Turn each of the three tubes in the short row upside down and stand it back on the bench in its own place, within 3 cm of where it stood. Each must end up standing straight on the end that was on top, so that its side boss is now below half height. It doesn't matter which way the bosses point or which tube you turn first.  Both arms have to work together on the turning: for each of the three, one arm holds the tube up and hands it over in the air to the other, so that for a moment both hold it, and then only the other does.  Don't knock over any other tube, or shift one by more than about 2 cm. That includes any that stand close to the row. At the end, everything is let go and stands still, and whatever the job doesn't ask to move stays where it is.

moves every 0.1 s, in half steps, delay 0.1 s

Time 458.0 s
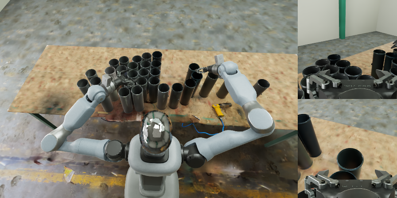C558 R595729462479572566595500531103e626669322 L476704429565529570574499432104e366719318

R498504510494502498500e457456519 L519500506e503486514
R503502508497502497500 L513500505500502500500e501486507
R504502506497502497500 L511494505
R500502506e466470514 L511496505
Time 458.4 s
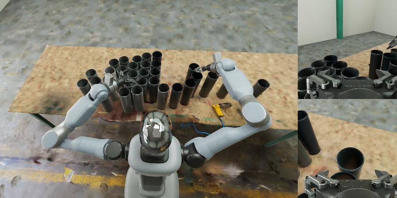C558 R594730464481575564595499530103e619662326 L479704430566529569572499431104e367718321

R498504506496502500500e457462515 L509498504501502498500
R503500503 L509498504
R504498506497500497500 L508502506
R503502503e464474513 L507502503
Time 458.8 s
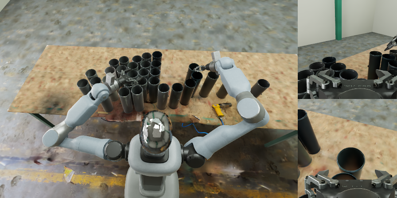C558 R593731465482576562596499530103e613657328 L482704430567529568572499430104e367718323

Re468476508
R507500499
hold
hold
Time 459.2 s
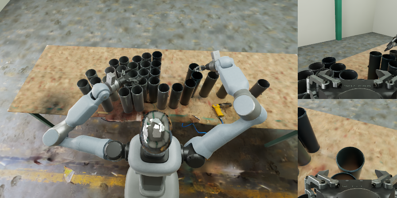C558 R594731465482577561596499529103e610655329 L482704430567529568572499430104e368718324

hold
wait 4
R492522518504500502500 L516498504500504500500
R486546538507500503500 L532498507503506499500
R485564537507500503500 L534498508503506499500
